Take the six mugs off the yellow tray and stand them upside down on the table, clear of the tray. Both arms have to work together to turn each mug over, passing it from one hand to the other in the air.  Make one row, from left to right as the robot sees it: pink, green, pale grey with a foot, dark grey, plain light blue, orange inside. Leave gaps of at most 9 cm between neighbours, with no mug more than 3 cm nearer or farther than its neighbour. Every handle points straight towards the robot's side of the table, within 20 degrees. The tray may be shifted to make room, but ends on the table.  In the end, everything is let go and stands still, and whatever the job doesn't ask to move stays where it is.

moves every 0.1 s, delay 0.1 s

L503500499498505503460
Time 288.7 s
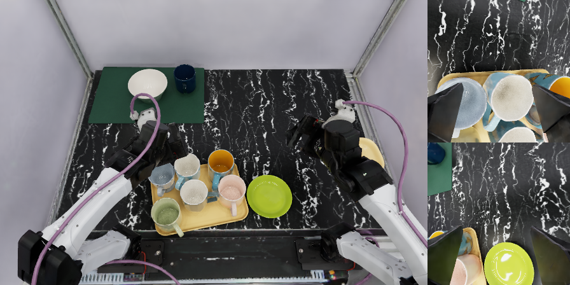C559 R561680368488546588593537494089 L464698365509568572593469519089

L506500499497510505460
L510499498494518509460
L514494499493525512483
L517490500493532514488
L518491498492536515500
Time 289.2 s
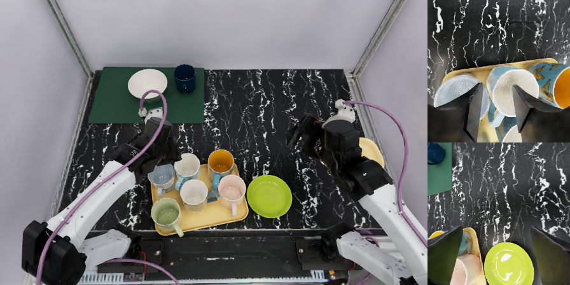C559 R561680368488546588593537494089 L466700365512575565597477508036

L517495495491539516500
L517496493490541517500
L516497492490542516500
L515497492490542516500
L513498491491539514500
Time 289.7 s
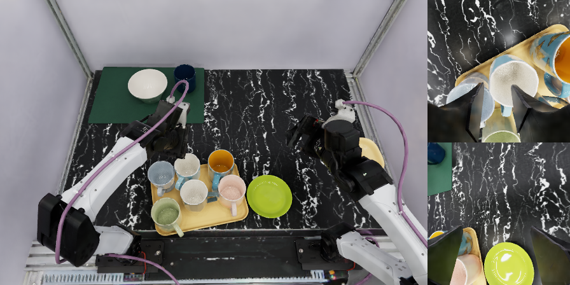C559 R561680368488546588593537494089 L472699366521585548595494469035

L511498491491536512500
L508498491492531509500
L507497492493526507500
L505496493496518504500
L504495494497512502500
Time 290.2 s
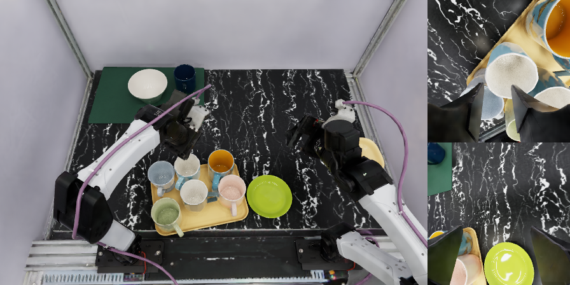C559 R561680368488546588593537494089 L475700364522593530579501438035

L503494496499508500500
L504494498499505499500
L505494499500504499500
L505494500500504498500
L505495500500503498500
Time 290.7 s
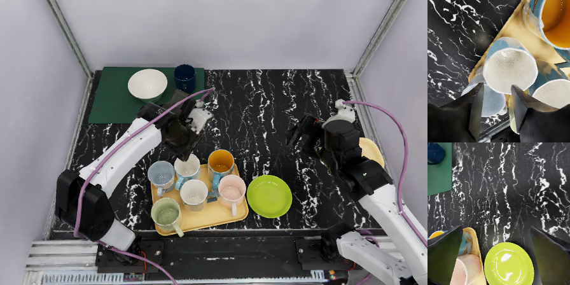C559 R561680368488546588593537494089 L475700363522594527575502433035

L503497500
hold
hold
hold
hold
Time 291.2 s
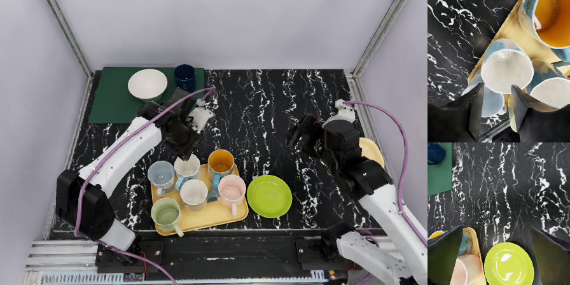C559 R561680368488546588593537494089 L476699363525593526573500431035

hold
R500500500500500500460 L494504505
R500500500500500500460 L488509509
R500500500500500500470 L486520511
L484531513
L489542508
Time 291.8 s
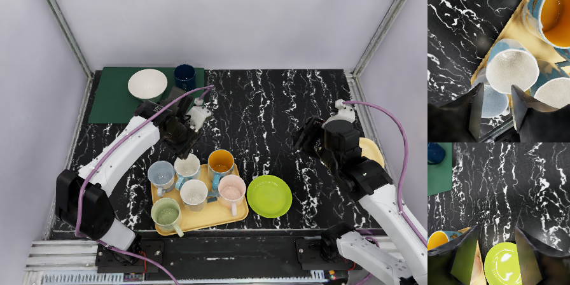C559 R561680368488546588593537494049 L474700365525593527573500431035

L494545506
L498540505
L499534506
R496500502500498503500 L499527507503499499500
R491500505499497507500 L499523506
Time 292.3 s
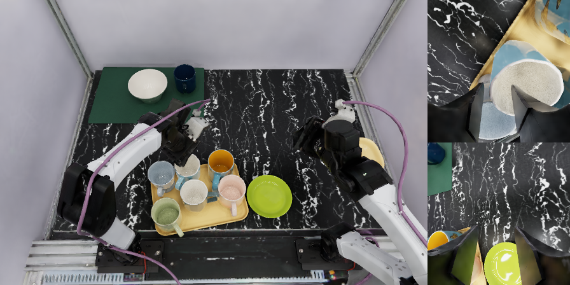C559 R561680368488546588593537494049 L472714365524594524572500431035

R485500508498494512500 L498517505502499499494
R480500511498493515500 L497512503501499500494
R474497514498491519500 L497509502501499500495
R469495515499489523500 L496508501
R467493516499487526500 L496508500500499500470
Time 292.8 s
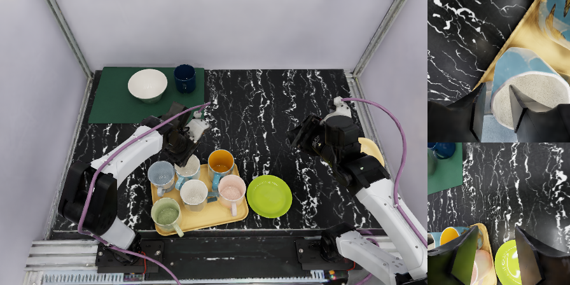C559 R557682370477549584587548496049 L472717366525593526572500430029

R466492517499486528500 L495508499500499501470
R464489516499485528500 L495507499500499501481
R463486515499483529500 L497506498499499501493
R464484514499483529500 L497506498499499501493
R466483513499482530500 L497506498499499501493
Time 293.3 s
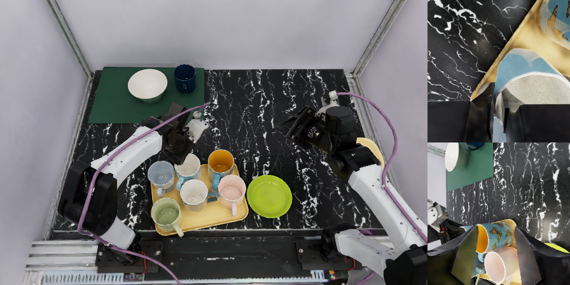C559 R547683376453544577569572500049 L472717366525593527572501430007

R468482511499482529500 L497500498
R470481509498481529500 L497494499
R472479508498481528500 L497482499499498501493
R474478507498481528500 L496469499
R476477505498480527500 L494464502500492499493
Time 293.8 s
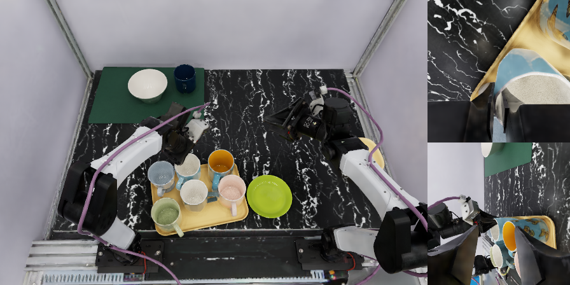C559 R538682381429532563542591502049 L472717366525593526572500430007

R478476504498480526500 L493461509502487496493
R482476502499481524500 L493467514504482494493
R484474501499482522500 L493471516504479493493
R488473500500483519500 L496473520506478491493
R490473499501484516500 L498472525508477489493
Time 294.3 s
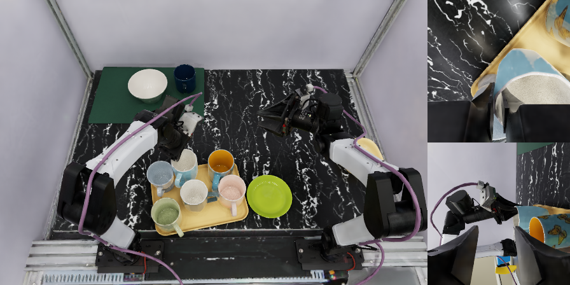C559 R531680384413515547515599496049 L469713367523594526581497441007

R493474500503487513500 L501472534510474486493
R494474501504489511500 L504472541513473483493
R496476500505492507500 L511471551515472478493
R498479500506494505500 L517470557517473474493
R499482500506496503500 L525470559517476470493
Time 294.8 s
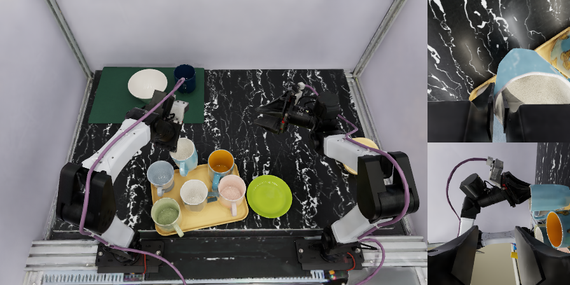C559 R529677384407505536502600492049 L466711376524589538594489467007

R499485501506498502500 L531471559516480467493
R500488502505498501500 L540469556516485464493
R500490503504499501500 L545464555517489462493
R500491503504499500500 L553456551517493458493
R500495502 L559448548518496454493
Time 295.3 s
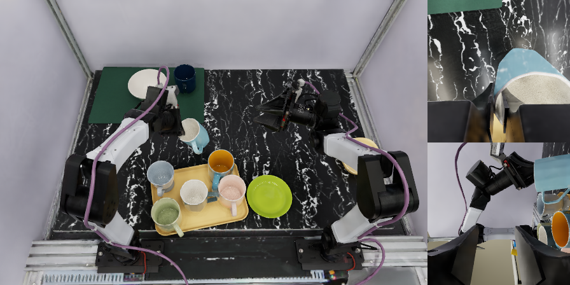C559 R528674384406502533500600496049 L473710392537575555593465486007

L561442541517499451493
L562438534516501450493
R500502500 L561433527515504450493
R500502500 L560428522515505450493
R500502500 L557423519516506451493
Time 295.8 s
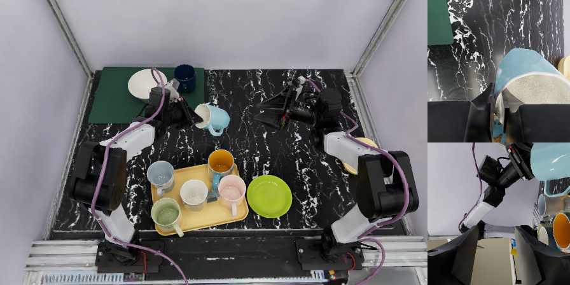C559 R528673384406501533500600497049 L487707403560549563570429490007

R500502500 L555419514517508452493
R500502500 L550419509518509456493
L543419506518508459493
L534423501518507465493
L528427499517507469493
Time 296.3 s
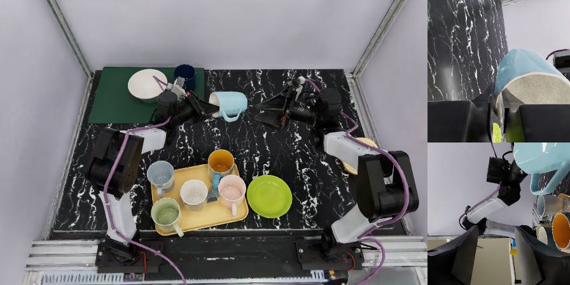C559 R528673384406501533500600498049 L502699409575518564535407485007

L520433497516506476493
L514439497515504482493
L510443497515503486493
L508446498515502489493
L508449498514502490493
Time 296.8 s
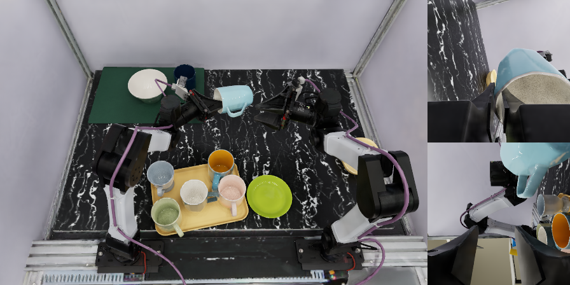C559 R528673384406502533501600497049 L506694410578504563519404482007

L508452498513502491493
L507454498513502492493
L505458499512502493493
L501464500511501494493
L499474500508500496493
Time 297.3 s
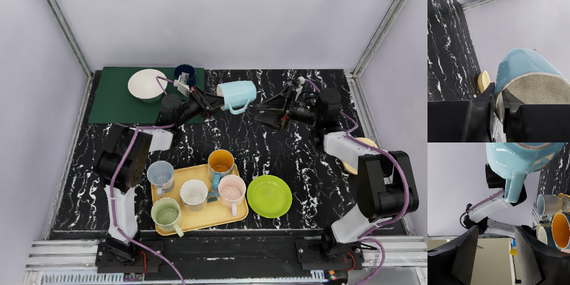C559 R528673384406502533501600497049 L509687409579495561513404475007

L498484499505499498493
L498491500
L498496501
L498500501
L499504502
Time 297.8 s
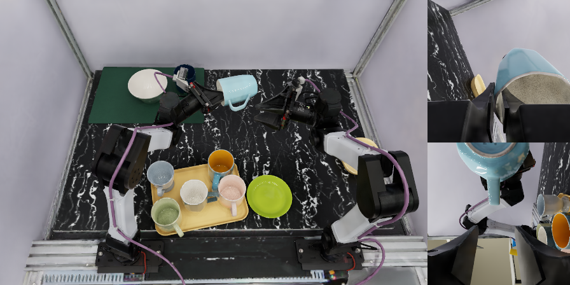C559 R528673384406502533501600497049 L509681409579489560510405469007

L499505501
L500505501
L500504501
L500504501
L500504501
L499504501
L500504501
R491498506 L500504501
R482497513499501499500 L500504501
R472496518 L500503501
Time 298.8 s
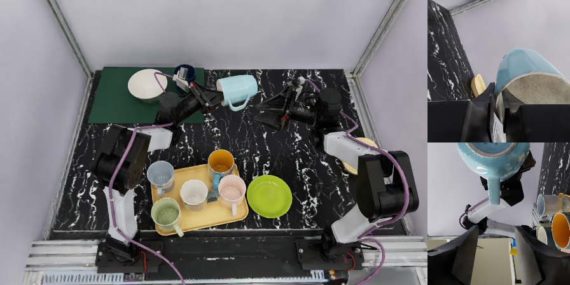C559 R528673385406501533501600497049 L509682409579489560510405470007

R465497521 L499502501
R467501518
R473503516498502499500
R484503513498503499494
R491501510499502499494
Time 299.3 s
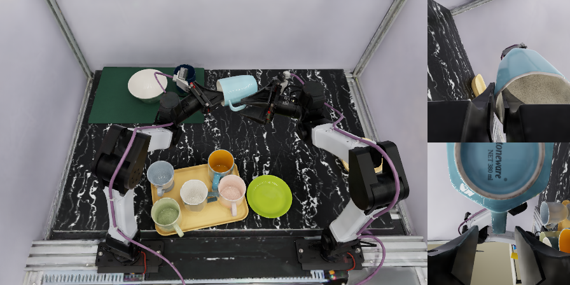C559 R517672389405503532501600496048 L509682409579490560511405470007

R496500507500502499495
R497500505
R497500504
R497500504
R497499503
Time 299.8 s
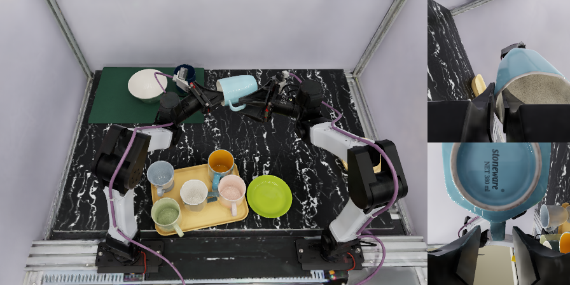C559 R516672390406504534502600495043 L509682409579490560511405470007

R497500502
R498501500500500500460
R499501500500500500460
R500500500500500500471
R500499500500500501486 L501502499
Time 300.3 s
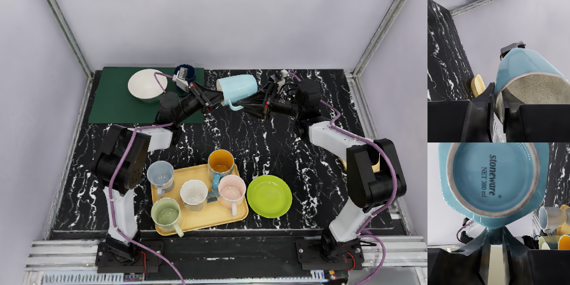C559 R515673391406504534503600496015 L509682409579489561510405470007

R500499500500500501486 L500502499
R500498500500500501486 L500502500
hold
L500502499
L501502499
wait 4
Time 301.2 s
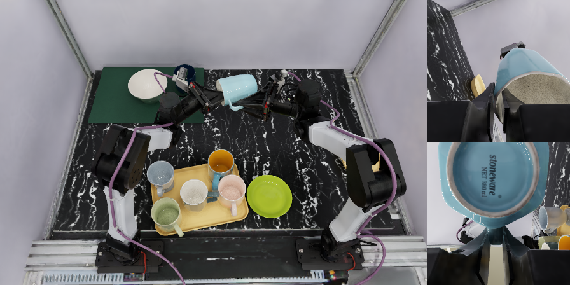C559 R515673391406504534503600496015 L509682409579489561510405470007

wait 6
L500502500500500501528
L500502500500500501528
L500502500499500501525
R500499498503499499490 L500504500497501500500
R500500498504499499490 L500505500496501500500
R500500498504499499490 L500505500496501500500
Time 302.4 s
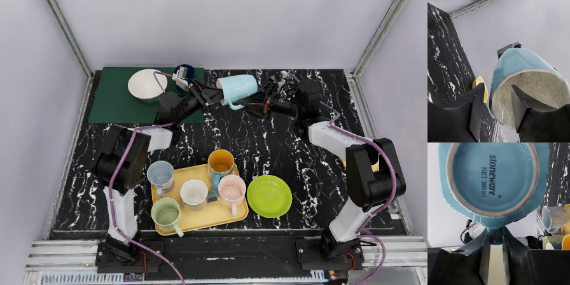C559 R515673392406504535501600492015 L509681409579488561511406467034

R500499498504499499490 L501505499496501500500
R500500498503499499490 L492505497496501500500
R500499499503499499490 L482504495496500500500
R505503500503500497490 L469506490496500503500
R511507501503501495490 L459507487497500507500
R514515501503503490490 L462511485497499514500
